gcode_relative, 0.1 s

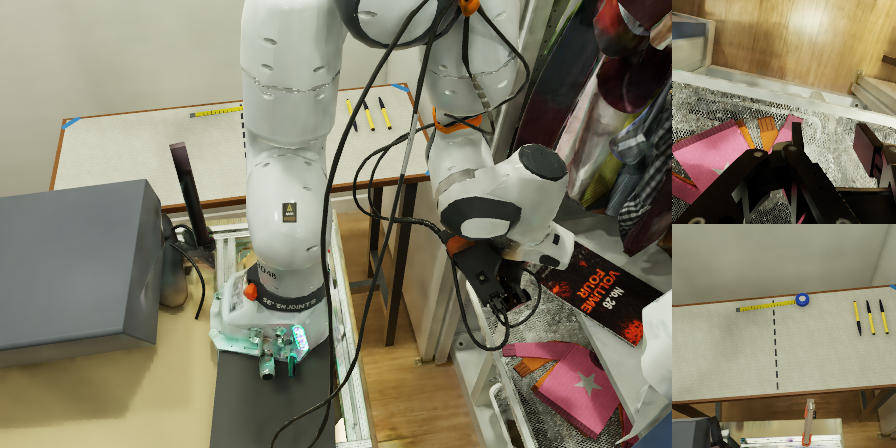R 20 -348 33, -1 0 -100, 94 33 -1, 43. Camera -564 -47 932, 65 -2 -76, -3 -100 0

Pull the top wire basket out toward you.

G91 G1 X-13.1 Y-5.1 Z-0.9 A0.0 B-0.1 C-1.4 S48.0
